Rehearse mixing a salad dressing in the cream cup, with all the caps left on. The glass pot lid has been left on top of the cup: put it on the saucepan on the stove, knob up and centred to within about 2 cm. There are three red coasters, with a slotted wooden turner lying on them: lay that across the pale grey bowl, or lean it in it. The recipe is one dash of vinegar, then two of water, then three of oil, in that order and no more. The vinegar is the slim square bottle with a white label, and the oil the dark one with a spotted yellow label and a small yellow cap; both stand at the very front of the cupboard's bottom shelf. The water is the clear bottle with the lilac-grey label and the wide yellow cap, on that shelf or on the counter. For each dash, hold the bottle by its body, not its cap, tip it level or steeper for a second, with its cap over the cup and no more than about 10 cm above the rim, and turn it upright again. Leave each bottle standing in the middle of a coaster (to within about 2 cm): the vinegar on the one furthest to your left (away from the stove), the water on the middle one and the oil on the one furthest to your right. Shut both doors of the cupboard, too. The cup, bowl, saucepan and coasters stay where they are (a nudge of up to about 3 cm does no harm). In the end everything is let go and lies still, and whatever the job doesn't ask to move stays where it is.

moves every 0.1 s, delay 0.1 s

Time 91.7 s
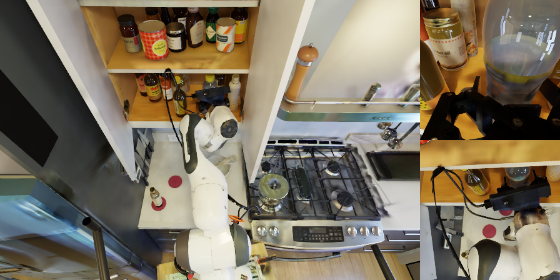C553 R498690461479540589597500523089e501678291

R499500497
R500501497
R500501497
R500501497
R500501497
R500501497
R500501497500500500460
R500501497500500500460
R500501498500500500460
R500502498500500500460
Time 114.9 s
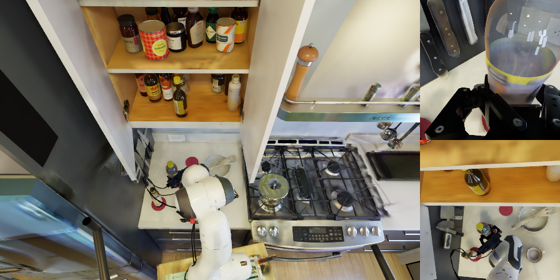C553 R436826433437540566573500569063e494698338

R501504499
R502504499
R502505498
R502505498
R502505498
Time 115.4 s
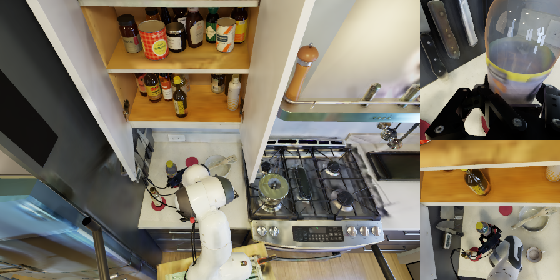C553 R436826433436539567572500569063e494698339

R502505498
R502505498
R502505498499499499526
R503505498499499499526
R503505498499499499526
R502502499499500499519
R500496501500500500510
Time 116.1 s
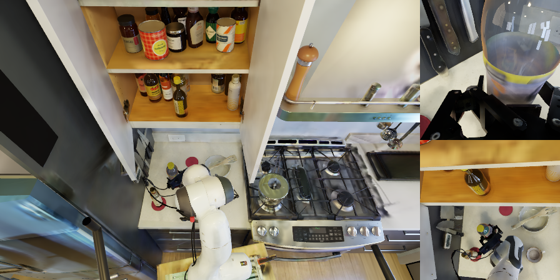C553 R437829432436540566572500569088e494699340

R499493502
R499492501
R500494500
R500495499
R500496498
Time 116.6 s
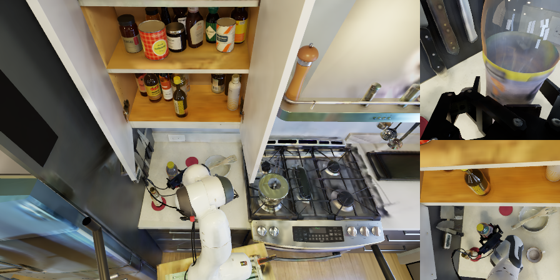C553 R436828433436539566572500570089e494699340

R500496498
R500497497
R508491489
R515485480
R525474470
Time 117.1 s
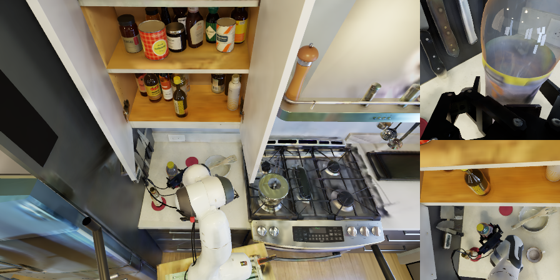C553 R437827432436539566572499570089e495697337

R532464462
R535450465498501501500
R535439469497501501500
R534428477496501501500
R532421483496501501500
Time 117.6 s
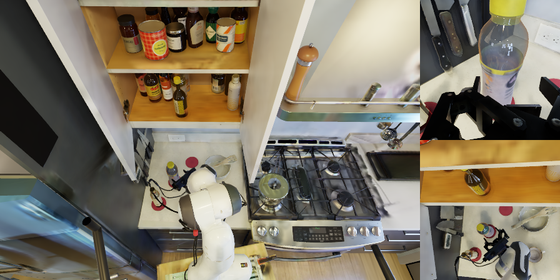C553 R449812424436542565571500570089e500687322

R530418488496502501500
R528418490496503501500
R526420491496504501500
R523421492496505501500
R521422492496507501500
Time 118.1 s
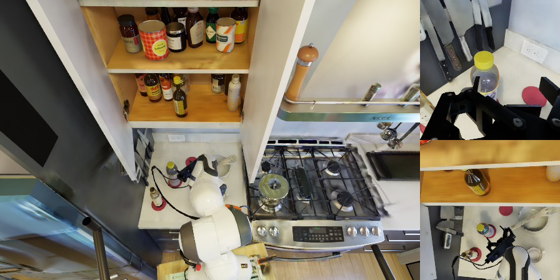C553 R461782424439546565573501568089e504679296

R518422491496508501500
R513422490497510500500
R509422490498512500500
R505422492499513500500
R501423495500514500500
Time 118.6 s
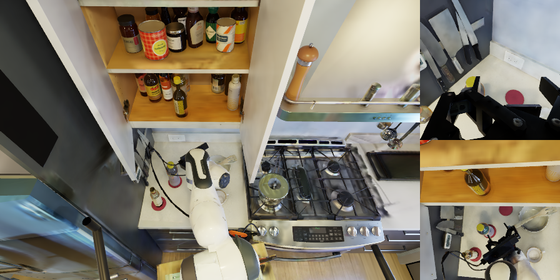C553 R469752424450550571582499558089e505678275

R497424501500514501500
R495425508500514502500
R495427517501512503500
R497430524500512504500
R498432531500511504500
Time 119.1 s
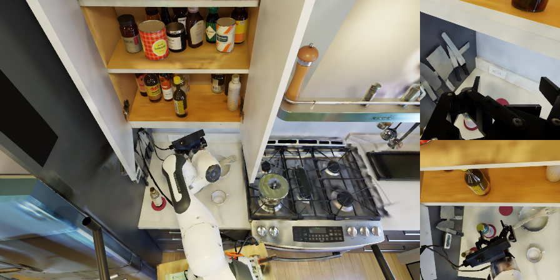C553 R469721425464547581590495543089e502681263

R497433535500509505500
R495438537499507506500
R495442539499505506500
R495453538498504506500
R495462536497502506500
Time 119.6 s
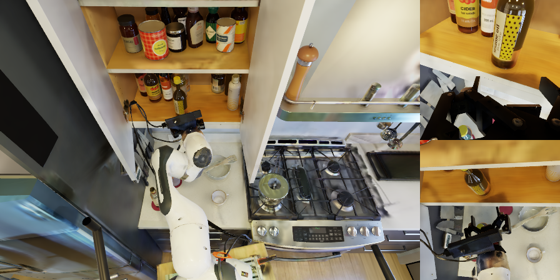C553 R469695434474542587595494532089e493682265

R495479528496501506500
R496491521496499505500
R496500515496499505500
R496503512496499504500
R496504510496499504500
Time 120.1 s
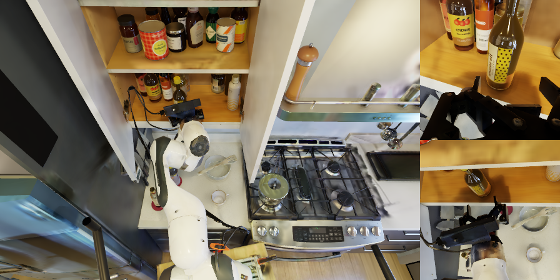C553 R468689439474542587595496530089e491681271

R496504509496499504500
R497503508497499503500
R499502506498499502500
R499501504
hold
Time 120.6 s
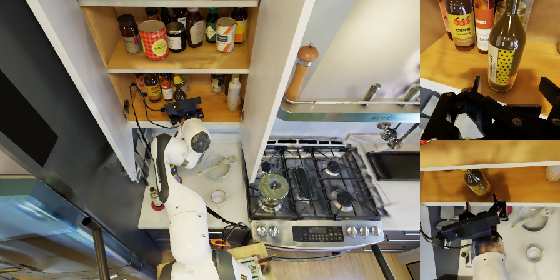C553 R468690442472544586595500531089e492680273

hold
R499499498
R500500497
R500500498
R500500498
R500500498
R500500498
R500500498
R500500498
R498500509
R495501521
R493500532
R493500539
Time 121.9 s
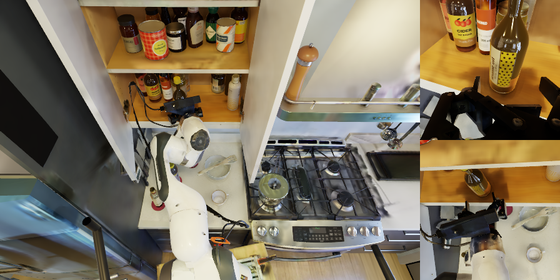C553 R466691444472544585595500531089e492680276

R494499540
R497497533
R497496529
R497495525
R496495523
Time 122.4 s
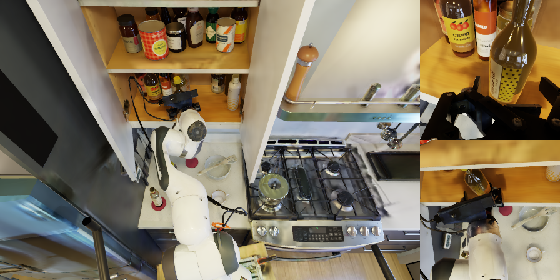C553 R464691452472546584595500532089e493679284

R497495522
R498495520
R498496519e499501518
R498496519e499501518
R498496519
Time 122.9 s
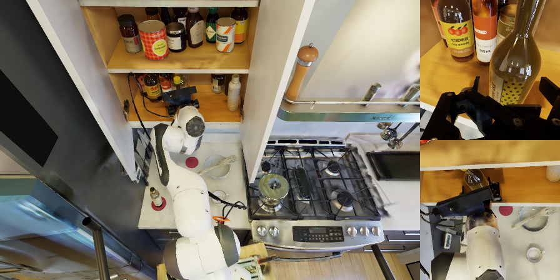C553 R462691456473546585595499531089e493679289

R498496515
R500495512
R501495510
R501495509
R500495508
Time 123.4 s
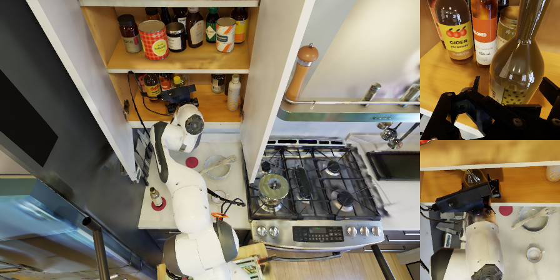C553 R462691458472546585595500531089e493679291

R500496507
R501497507
R501498505
R501499503
hold
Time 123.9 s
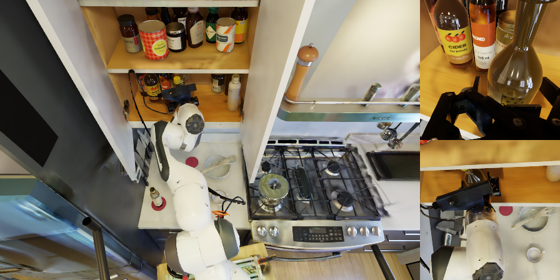C553 R462690460472544586595500531089e493679293

hold
hold
hold
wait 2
R500500499500500500460
R500500499500500500460
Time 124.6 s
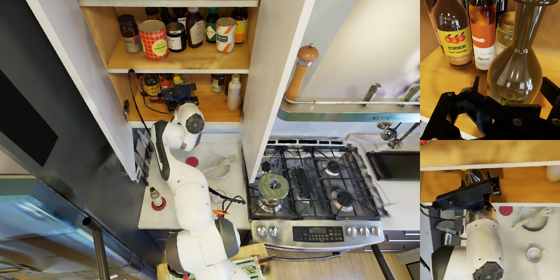C553 R462690461472543586595500531085e493679293

R500500499500500500460
R500500499500500500460
R500500499500500500460
R500500499500500500460
R500500499500500500460
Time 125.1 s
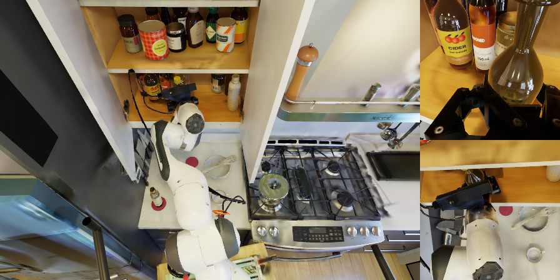C553 R462690461472543586595500531064e493679292

R500500499500500500460
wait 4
R501492495
R503483490
R507480477
R510478464
R512482452
R514489445
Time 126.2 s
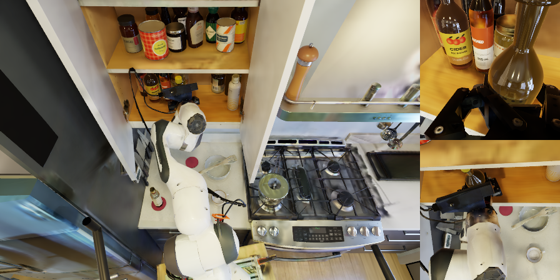C553 R464686455471544585595502531064e492679287

R515495443500499498490
R516503443500498498490
R516510444500497498490
R515513448501497499490
R514522454501496499490
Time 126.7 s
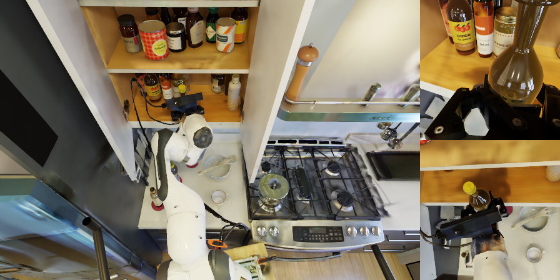C553 R470687438471544585595501532064e489681271

R512529458501495499490e500511458
R510532463500494499490e503511464
R509536468501494499490
R507538472501494499490
R506539475501493499490
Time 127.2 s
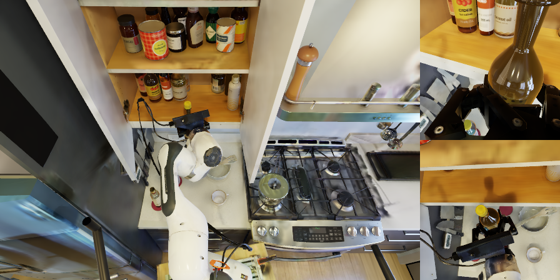C553 R474701427467545583593501536064e491684260

R505527481502495499490
R505526484503496499490
R504527484503496500490
R504533483503495500490
R503524486503496499490
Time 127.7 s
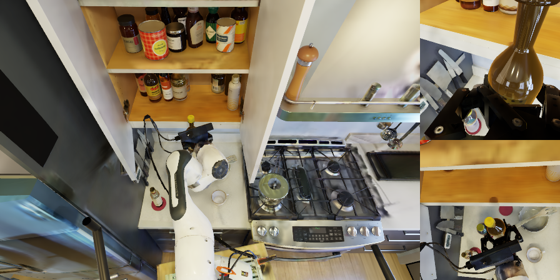C553 R477716422463546581591502541064e495684256

R504525486503496499490
R503527486504496499490
R503532484504495500490
R502523487503496500490
R502525487503496499490
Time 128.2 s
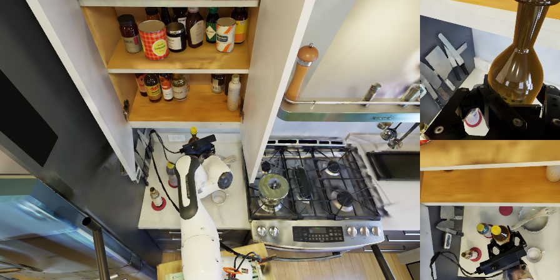C553 R479731418460546579589502545064e500684255

R502526488503496499490
R501532487504496499490
R501524490503497499490
R501526490503497499490
R501528491503497499490
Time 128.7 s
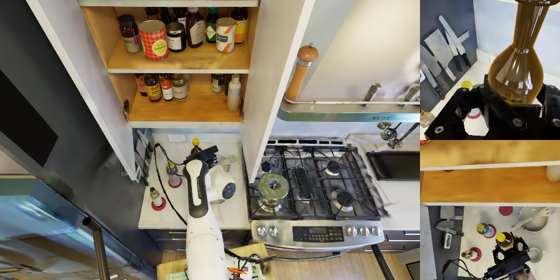C553 R480744414457546578588501547064e502684255

R500534491503496500490
R500525494502497500490
R498527494502496500490
R496527495503496500490
R496533493504496501490
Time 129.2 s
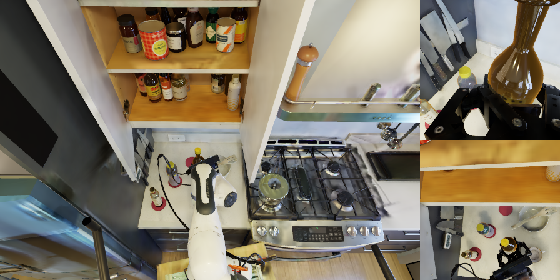C553 R482757410457546578588501548064e503683258

R497524496503496501490
R498526496503497500490
R498527497504497500490
R497533497504498500490e499494521
R497525498504498500490e500495518
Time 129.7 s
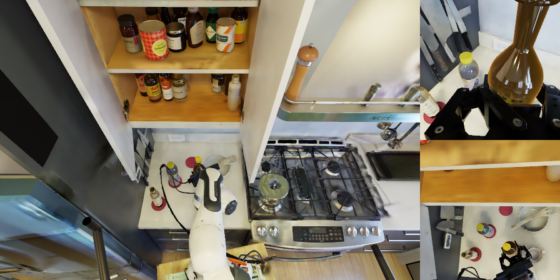C553 R482772406456546577587501549064e502681263

R496528499503498500490
R496529500504499500490
R496535500504499501490
R497527501504499500490
R497529501503500500490
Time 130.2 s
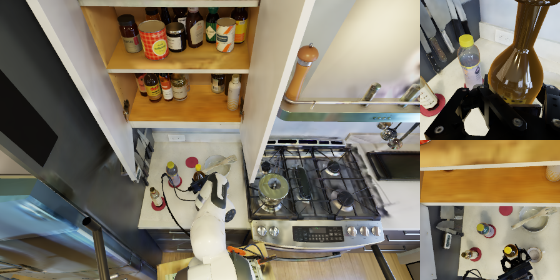C553 R481786403456546577587502549064e502679271

R496531502504500500490
R494536501504500500490
R495528502504500500490
R496528503503500499490
R496525504503500499490
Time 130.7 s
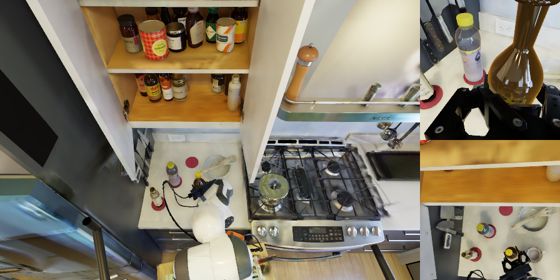C553 R481799401457546578588502548064e501678283

R496523505504500499490
R496521505504500500490
R497515506504500500490
R497511506503500500490
R498508506504500499490
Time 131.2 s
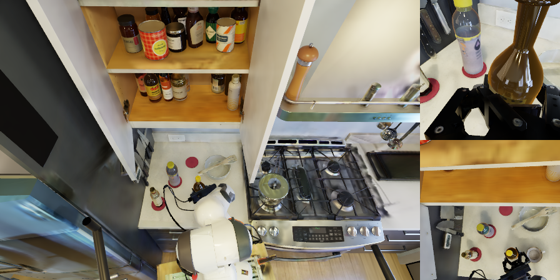C553 R480809400457546578588502547064e502678293

R497505507504500499490
R497504508504500499490
R497504508504500500490
R497504508504500500490
R498503509504500500490
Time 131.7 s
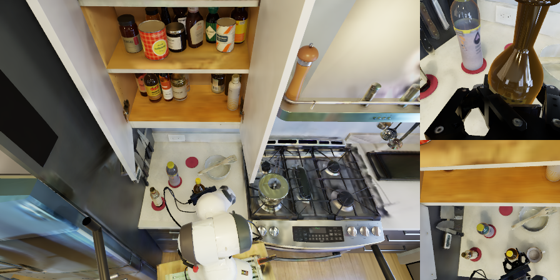C553 R480813400458546578588502547064e503678298

R498500509499504508490
R498497509495509516490
R498495510489516530490
R497493509484522540490
R498492509480527548490
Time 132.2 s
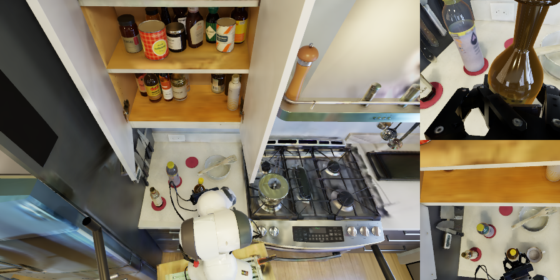C553 R480815400458546578591527533064e503679301

R498492509477529553490
R497492509476530555490
R496492508475531557490
R495492508475530557490
R495492507475530557490
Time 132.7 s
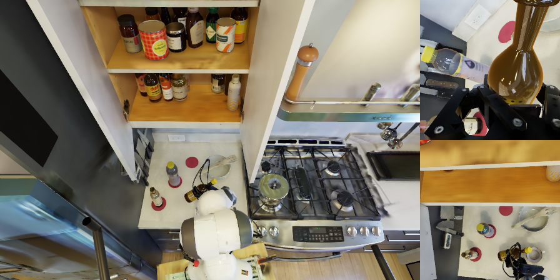C553 R481815400459546579554582481064e504679301

R495492507477528554490
R495493507478526551490
R495493507483521542490
R495493507487517534490
R494492507493510522490
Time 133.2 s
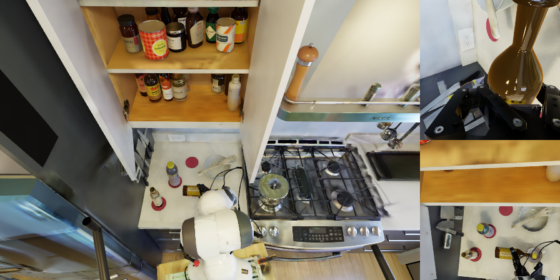C553 R481815400459546579490584446064e504679301

R494492507497505513490
R495492507500501507490
R495492507502500504490
R495492508502499502490
R495492507502499502490
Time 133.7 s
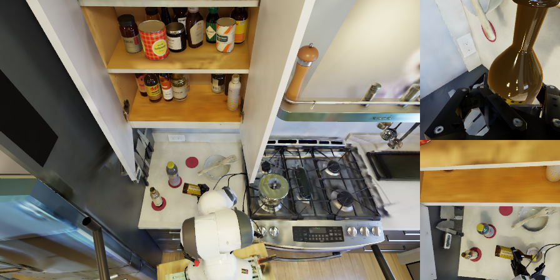C553 R480814401459545579479580443064e504679302

R496493506
R497495504
R499497502
hold
hold
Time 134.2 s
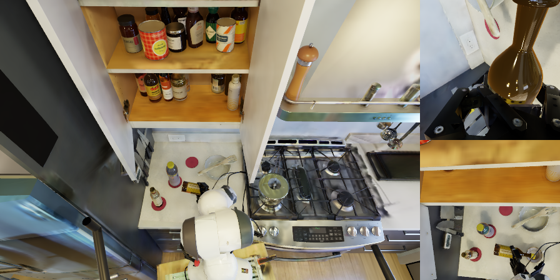C553 R479813402458544579479580444064e504679302

hold
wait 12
R500500499505495491490
R500500499509491483490
R500500499516483469490
R500500499521478459490
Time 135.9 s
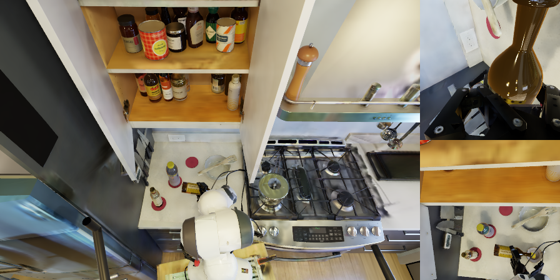C553 R479813402457544579493586449064e504679302

R500500499525474451490
R500500499527471446490
R500500499528470444490
R501500499529470443490
R502500500529470442490
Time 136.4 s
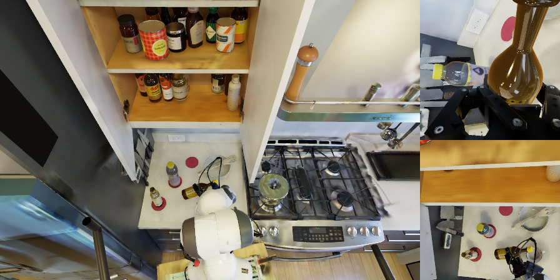C553 R479813402456544579560579490064e504679302

R503500500529470442490
R503500499527472445490
R503500499526474448490
R503501499521479457490
R503501499517483465490
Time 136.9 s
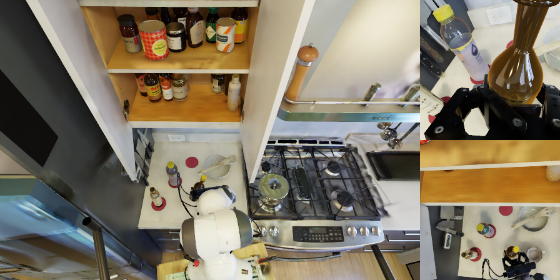C553 R479813402456544578590522538064e504679302

R503501499511490478490
R503501499507495487490
R503501499499503501490
R502501499494509512490
R502501498486517527490
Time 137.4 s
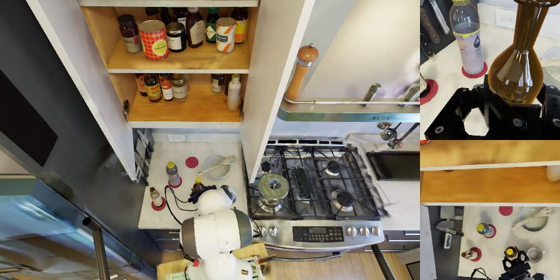C553 R479813402456544579589508545064e504679302

R502501498480523539490
R502501499476528547490
R502501499474530552490
R502501499473531554490
R501500499472531555490
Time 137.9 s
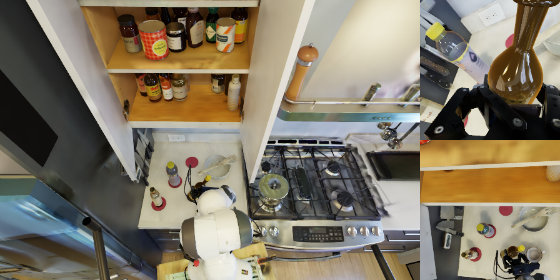C553 R479813402457544579576565506064e504679302

R500500499472531556490
R499500499472531556490
R499500499474529553490
R499500499475528550490
R500500499480523541490
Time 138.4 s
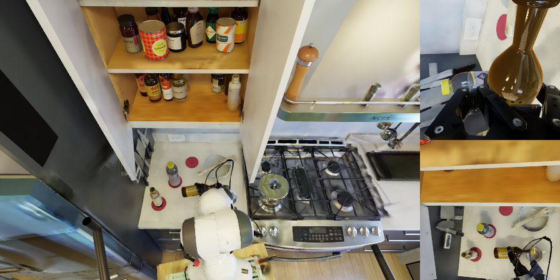C553 R479813402457544579511589457064e504679302

R500500499484518533490
R500500500490512521490
R500500499495506511490
R500500499498503505490
R500500499499502503490
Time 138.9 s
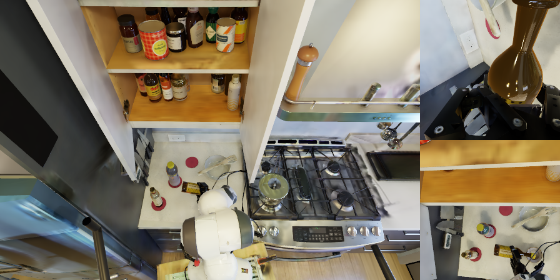C553 R479813402457544579480581445064e504679302

hold
hold
hold
hold
hold
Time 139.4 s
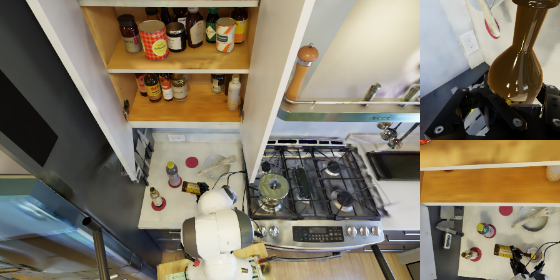C553 R479813402457544579479580444064e504679302

hold
hold
hold
hold
hold
hold
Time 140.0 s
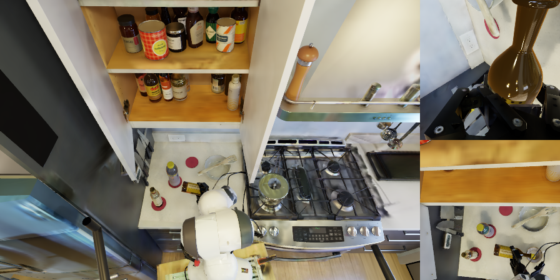C553 R479813402457544579478580444064e504679302

hold
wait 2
R500500500505495491490
R500500500509490482490
R500500500515483469490
R500500500520478459490
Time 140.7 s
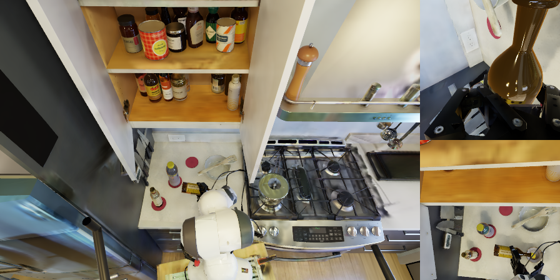C553 R479813402457543579493586450064e504679302

R500500500524474451490
R499500500526471447490
R499500500527470444490
R500500500527470443490
R502500500528470443490
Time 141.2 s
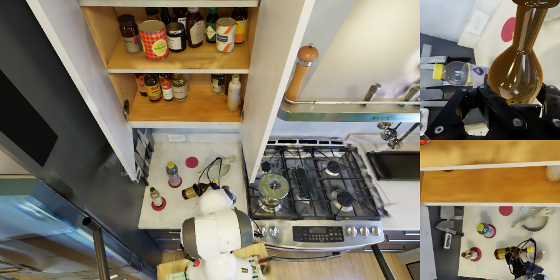C553 R479813402457543579561579491064e504679302

R503500500528470443490
R503501500526472446490
R503501499524474449490
R502501499520479458490
R502501499516483465490
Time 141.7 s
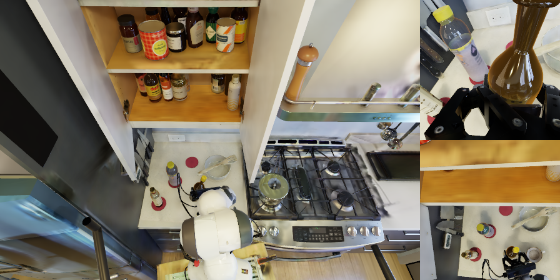C553 R479813402457543579590521537064e504679302

R502501499510489478490
R502501500505494487490
R502501500498502502490
R502501500493507513490
R502501499485515528490
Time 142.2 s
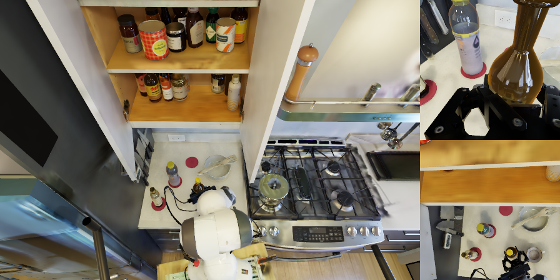C553 R479813402458543580590507544064e504679302

R502501499480521540490
R501501499475526548490
R501501499473528553490
R501500500472529555490
R501500500472529556490
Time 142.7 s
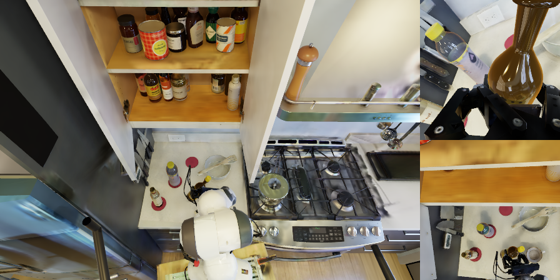C553 R479813402458543580576565505064e504679302

R500500500471529557490
R499500500471529557490
R498499500473527554490
R498499500475525551490
R498499500479520542490
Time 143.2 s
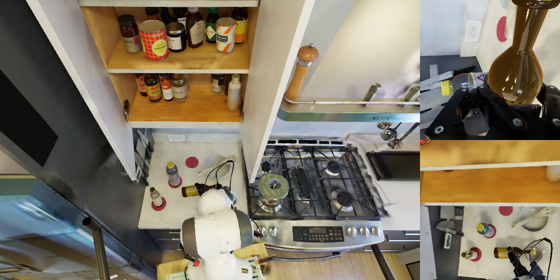C553 R480813402459543580511590457064e504679302

R499499500483516534490
R499499500489509521490
R498500500494504512490
R498500500497501506490
R498500500498500503490
